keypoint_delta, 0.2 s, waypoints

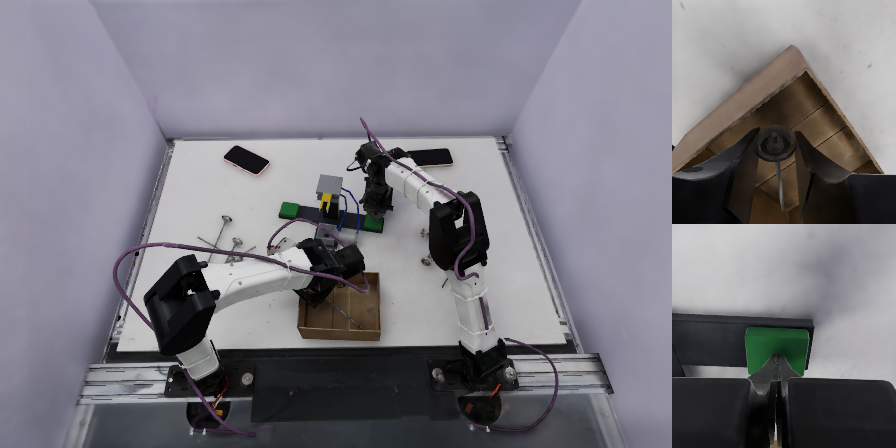R 109 884 585, 3 97 24, 99 0 -15, 0. L -51 852 343, -24 90 36, 63 -13 76, 30. Camera 926, 0 85 53, 100 0 0

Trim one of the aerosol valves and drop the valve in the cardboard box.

R499523502504502495504501495 L504496503490503483529497529
